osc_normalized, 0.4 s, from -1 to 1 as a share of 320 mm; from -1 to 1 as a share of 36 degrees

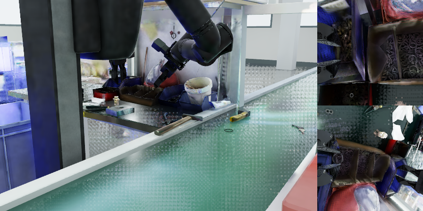R 454 118 110, 22 71 -67, 92 7 38, 24. L 515 439 82, 21 12 -97, -97 15 -19, 29. Camera -711 -795 364, 77 60 -24, 61 -79 0

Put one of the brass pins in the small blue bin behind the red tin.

[0.103, 0.113, -0.097, -0.108, 0.034, -0.370, 1.00, 0.000, 0.000, 0.000, 0.000, 0.000, 0.000, 1.00]
